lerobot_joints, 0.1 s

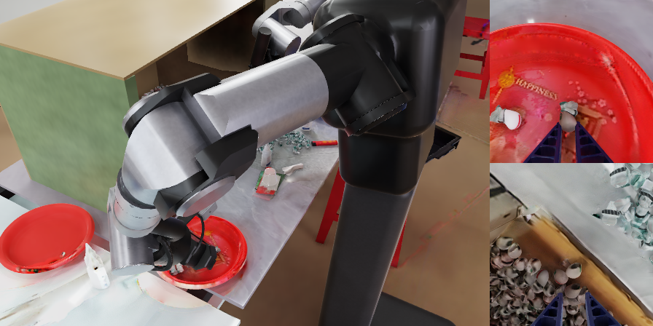R joints 108 -158 -97 -112 -54 66 121, 388 -198 60, 24 -10 -97, -70 67 -24, 20. L joints -52 85 -98 -90 -24 -44 45, 215 286 22, -11 -66 -74, -98 17 0, 13. Camera -149 772 747, 39 -68 -62, -87 -50 0
{"right_j1.pos": 108.2, "right_j2.pos": -158.0, "right_j3.pos": -96.8, "right_j4.pos": -112.1, "right_j5.pos": -54.1, "right_j6.pos": 66.3, "right_j7.pos": 121.2, "right_grip.pos": 19, "left_j1.pos": -51.5, "left_j2.pos": 84.9, "left_j3.pos": -97.6, "left_j4.pos": -89.7, "left_j5.pos": -23.8, "left_j6.pos": -43.8, "left_j7.pos": 45.1, "left_grip.pos": 12}

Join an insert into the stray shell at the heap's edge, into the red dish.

{"right_j1.pos": 108.4, "right_j2.pos": -158.1, "right_j3.pos": -96.8, "right_j4.pos": -111.7, "right_j5.pos": -54.0, "right_j6.pos": 66.2, "right_j7.pos": 121.3, "right_grip.pos": 19, "left_j1.pos": -51.5, "left_j2.pos": 84.9, "left_j3.pos": -97.6, "left_j4.pos": -89.7, "left_j5.pos": -23.8, "left_j6.pos": -43.8, "left_j7.pos": 45.1, "left_grip.pos": 0}
